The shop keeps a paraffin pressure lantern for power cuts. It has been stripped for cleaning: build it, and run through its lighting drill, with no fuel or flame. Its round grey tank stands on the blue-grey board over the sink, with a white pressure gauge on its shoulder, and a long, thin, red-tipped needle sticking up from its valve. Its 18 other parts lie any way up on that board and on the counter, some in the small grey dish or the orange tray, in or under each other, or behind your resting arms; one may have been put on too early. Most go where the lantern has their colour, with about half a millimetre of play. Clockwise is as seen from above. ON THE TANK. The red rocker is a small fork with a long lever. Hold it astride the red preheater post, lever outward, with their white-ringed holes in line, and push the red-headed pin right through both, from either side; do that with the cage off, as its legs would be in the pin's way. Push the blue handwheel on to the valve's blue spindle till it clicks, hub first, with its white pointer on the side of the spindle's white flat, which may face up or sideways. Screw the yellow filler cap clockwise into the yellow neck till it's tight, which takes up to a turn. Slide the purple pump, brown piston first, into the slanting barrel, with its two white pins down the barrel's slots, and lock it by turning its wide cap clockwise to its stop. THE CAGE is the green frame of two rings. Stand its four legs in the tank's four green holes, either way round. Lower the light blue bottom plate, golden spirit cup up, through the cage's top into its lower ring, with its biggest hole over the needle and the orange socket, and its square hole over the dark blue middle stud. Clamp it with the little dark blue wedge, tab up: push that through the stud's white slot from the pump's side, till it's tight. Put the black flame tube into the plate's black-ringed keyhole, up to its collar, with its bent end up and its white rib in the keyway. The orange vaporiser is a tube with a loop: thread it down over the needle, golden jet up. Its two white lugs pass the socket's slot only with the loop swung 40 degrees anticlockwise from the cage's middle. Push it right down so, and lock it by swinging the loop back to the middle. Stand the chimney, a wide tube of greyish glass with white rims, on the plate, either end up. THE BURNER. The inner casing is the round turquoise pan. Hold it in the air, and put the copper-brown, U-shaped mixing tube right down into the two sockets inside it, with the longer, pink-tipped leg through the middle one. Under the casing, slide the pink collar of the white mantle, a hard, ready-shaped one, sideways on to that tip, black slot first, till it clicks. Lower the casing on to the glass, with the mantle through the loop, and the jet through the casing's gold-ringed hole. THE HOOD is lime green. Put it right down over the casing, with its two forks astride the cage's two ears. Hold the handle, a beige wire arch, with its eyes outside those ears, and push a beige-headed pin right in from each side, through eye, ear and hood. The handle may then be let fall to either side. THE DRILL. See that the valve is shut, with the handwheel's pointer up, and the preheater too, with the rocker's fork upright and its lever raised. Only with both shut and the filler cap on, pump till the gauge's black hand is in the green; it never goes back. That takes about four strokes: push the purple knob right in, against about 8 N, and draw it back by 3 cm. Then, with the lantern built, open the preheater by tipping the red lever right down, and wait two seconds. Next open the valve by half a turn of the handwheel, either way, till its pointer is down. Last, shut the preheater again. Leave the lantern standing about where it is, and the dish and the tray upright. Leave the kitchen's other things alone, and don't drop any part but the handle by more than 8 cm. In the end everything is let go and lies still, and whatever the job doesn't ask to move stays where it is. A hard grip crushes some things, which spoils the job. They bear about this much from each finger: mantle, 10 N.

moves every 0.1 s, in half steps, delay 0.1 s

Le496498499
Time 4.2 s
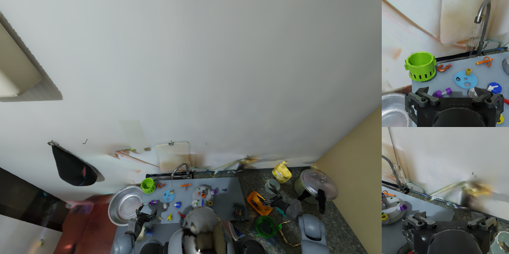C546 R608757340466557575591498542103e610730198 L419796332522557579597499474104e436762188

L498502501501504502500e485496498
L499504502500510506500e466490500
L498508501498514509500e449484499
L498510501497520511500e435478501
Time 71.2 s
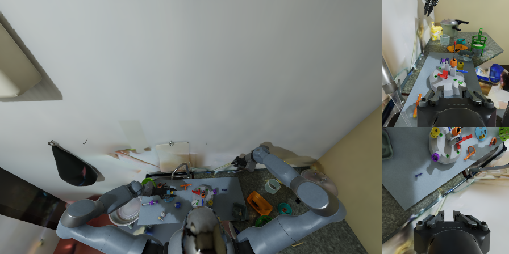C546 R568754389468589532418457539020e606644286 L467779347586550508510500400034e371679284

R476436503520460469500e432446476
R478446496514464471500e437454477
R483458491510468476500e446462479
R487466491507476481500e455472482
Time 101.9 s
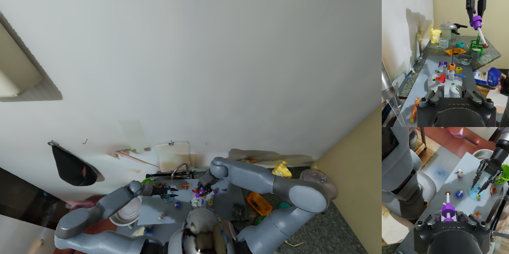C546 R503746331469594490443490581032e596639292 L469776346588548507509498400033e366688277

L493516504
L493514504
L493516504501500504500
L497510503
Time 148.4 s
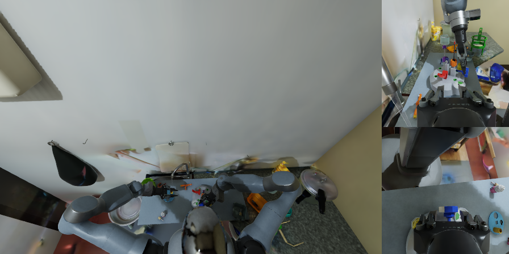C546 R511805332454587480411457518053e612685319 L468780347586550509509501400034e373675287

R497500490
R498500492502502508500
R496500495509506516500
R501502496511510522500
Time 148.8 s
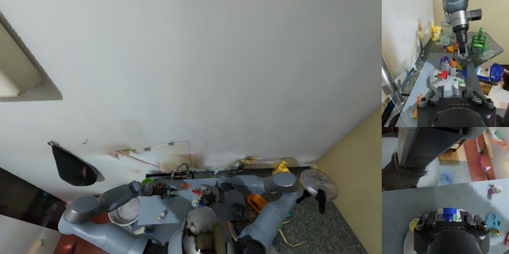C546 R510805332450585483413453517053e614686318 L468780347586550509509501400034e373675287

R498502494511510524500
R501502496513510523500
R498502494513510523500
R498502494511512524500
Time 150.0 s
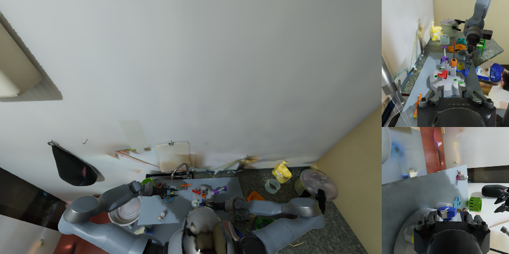C546 R508804332414547520454412511053e633706293 L468780347586550509509501400034e373675287

R501504498513510523500
R501506498508506512474
R501508498501502502474e495502512
R501500502500500500482e497496509
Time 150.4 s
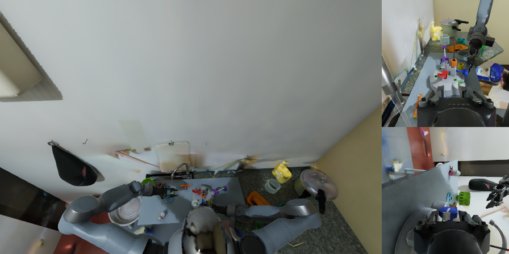C546 R508805332411535528466406507045e633710294 L468780347586550509509501400034e373675287

R501500502502498499484
R501500502502500499484
R501500502500500500484
R501500502497500484490
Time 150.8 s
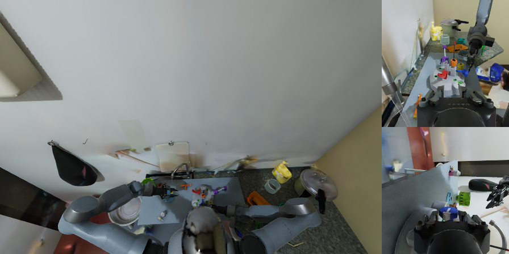C546 R508805332410535528466406506044e633709294 L468780347586550509509501400034e373675287

R501502502495500470490
R502500499495500464490
R502500499495500462490
R502500499495500462490
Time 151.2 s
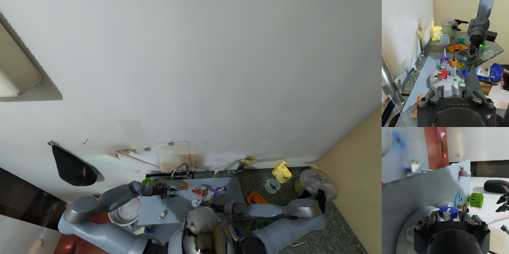C546 R509805332420554526447416509044e633705292 L468780347586550509509501400034e373675287

R502500499495500462490
R502500499495500464490
R502500499495498464490
R502500499495498462490
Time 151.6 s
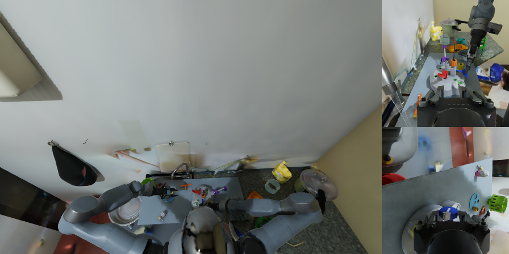C546 R509806332438575523426434513044e629699299 L468780347586550509509501400034e373675287

R502500499495498462490
R502500499495498464490
R502500501495498464490
R502500501495498462490
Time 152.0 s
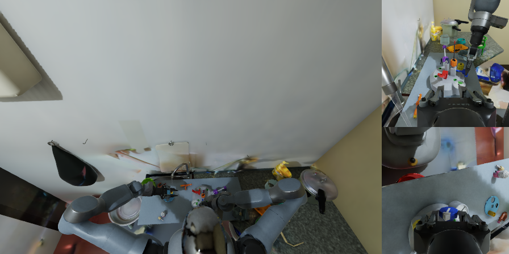C546 R510806331463591519409461516044e614691318 L468780347586550509509501400034e373675287

R502500501495500462490
R502500501495500462490
R502500501495498462490
R503500503495498468490
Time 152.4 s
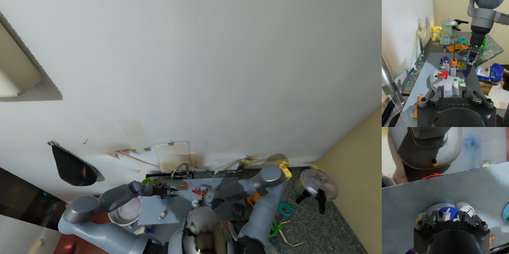C546 R511806331490599514402488517044e596685332 L468780347586550509509501400034e373675287

R501500504496500472490
R501500504499500484490
hold
hold
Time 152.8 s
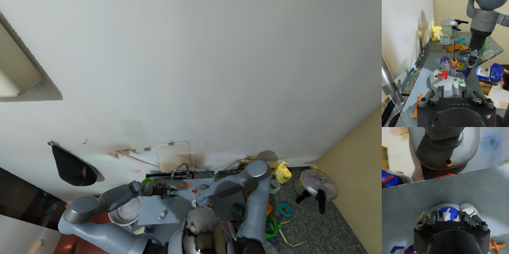C546 R511806331503599512401501516044e583683338 L468780347586550509509501400034e373675287

hold
R501500504498500488490
R503500503497500476490
R503500503496500472490
R503500503496500472490
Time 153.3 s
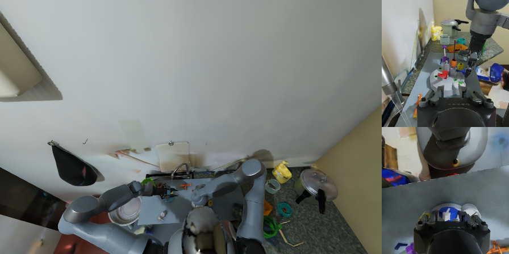C546 R512806331516598510402514516044e573682341 L468780347586550509509501400034e373675287

R503498503496502472490
R503498503495502470490
R501500504497500482490
hold
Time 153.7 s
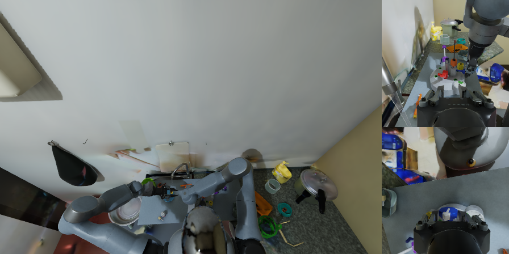C546 R512806331533594507407532515044e560682343 L468780347586550509509501400034e373675287

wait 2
R501500502
hold
R500500500500500500514
R500500500500500500510
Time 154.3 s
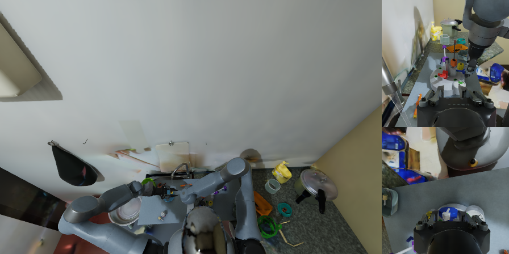C546 R512806331533594507407532515045e558683343 L468780347586550509509501400034e373675287

R500500500500500500507
hold
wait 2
R494472495
R488444495
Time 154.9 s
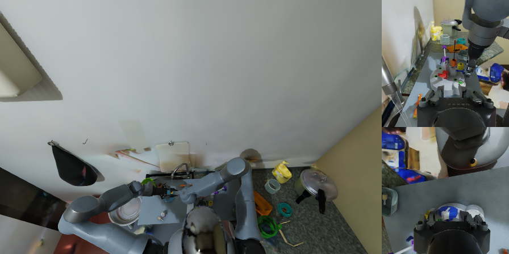C546 R512805331534594507407532516053e559682343 L468780347586550509509501400034e373675287

R510430505502508501500
R540432507502516501500
R572434510502524499487e577428456
R589434511504528499487e583418442
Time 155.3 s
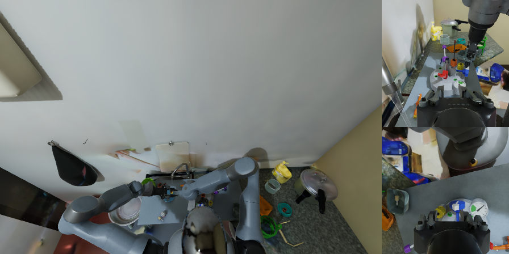C546 R517792331534594504408532523051e568674338 L468780347586550509509501400034e373675287

R599434518506530498490
R598436514504530499500
R598436512502532499500e583436414
R596436513504532499500e569432404
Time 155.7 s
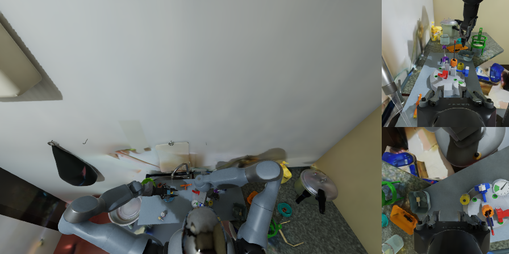C546 R539777333534594497417532546040e587660325 L468780347586550509509501400034e373675287

R558458514506518498500
R518488503
hold
hold
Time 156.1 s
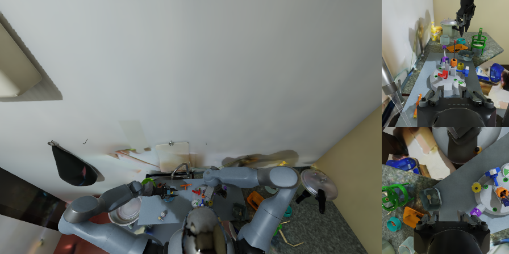C546 R546772335535594497421531553040e593654316 L468780347586550509509501400034e373675287

R504500501e503498497
R514500504500502500500e504496493
R526498509501506498500e506490486
R539498513501510496500e506484479
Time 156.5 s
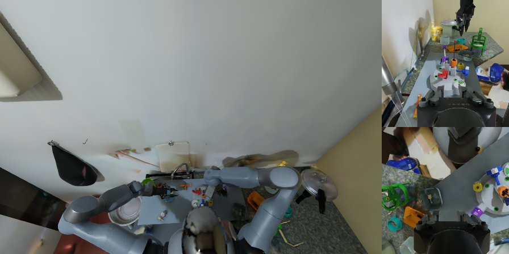C546 R548772336535594496422532554040e594653314 L468780347586550509509501400034e373675287

R551496518501512496500e508480472
R565494520503516497500e512476463
R573492520503518497500e514472456
R585488518503520495500e513472452
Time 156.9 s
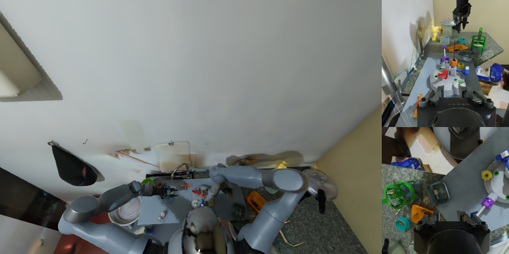C546 R559772339537593493428533561040e596649308 L468780347586550509509501400034e373675287

R593486516503524497500e515472447
R600484512506528498500e518472440
R606484506506528500500e518474436
R610484496505530503500e517476432
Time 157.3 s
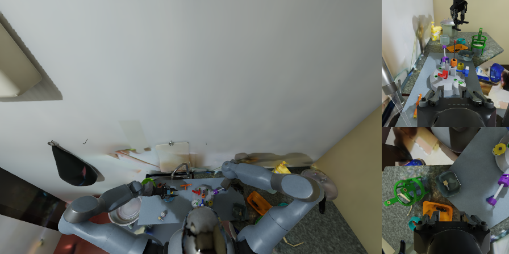C546 R579769341537592489440533573040e599644298 L468780347586550509509501400034e373675287

R614484489505532503500e519478430
R612484483507534504500e518482428
R608486472509534508500e521486423
R606490462507534510500e520492421
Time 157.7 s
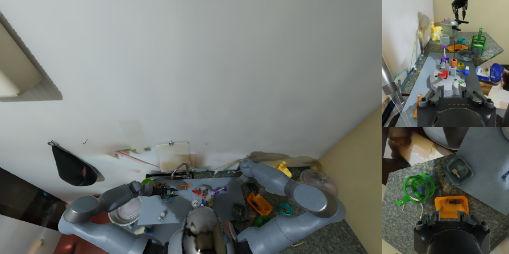C546 R604766336530594484459528587040e603640281 L468780347586550509509501400034e373675287

R599496455508534514500e520496421
R591500450511536516500e520500421
R583506444511536516500e521506423
R573512438510532518500e520510427
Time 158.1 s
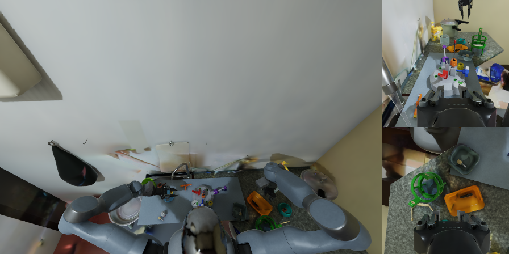C546 R620766327518597484476520595040e606639267 L468780347586550509509501400034e373675287

R562518435510532518500e519514430
R554522436512532517500e517518432
R542528437512528519500e518520436
R534530440510526520500e518524440
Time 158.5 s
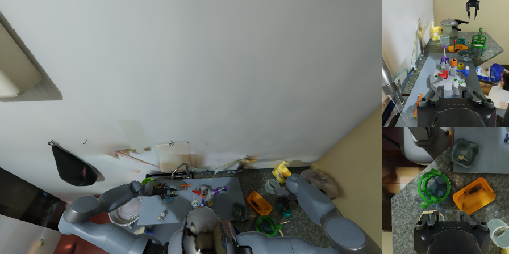C546 R632771314501599489496511599040e610642253 L468780347586550509509501400034e373675287

R525532444510526520500e517526447
R518532449510524518500e515524452
R511532453509522516500e512524457
R504532459509518516500e512524463
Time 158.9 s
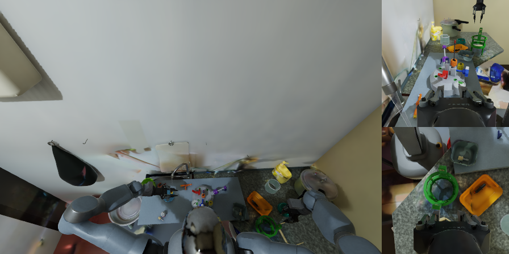C546 R636778302486599497512504599040e613647242 L468780347586550509509501400034e373675287

R502528464508516514500e510522470
R502524470505514511500e509520474
R500520479505510509500e509516481
R498514486504506507500e506512486
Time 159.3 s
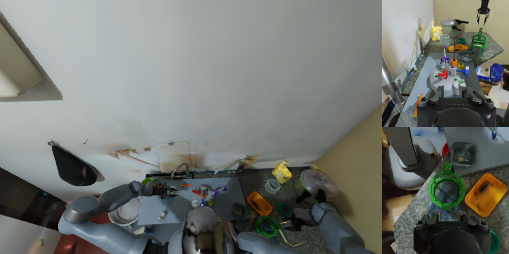C546 R636784295476597505522501597040e615651236 L468780347586550509509501400034e373675287

R500508492501504504500e504508493
Re501504498
hold
hold
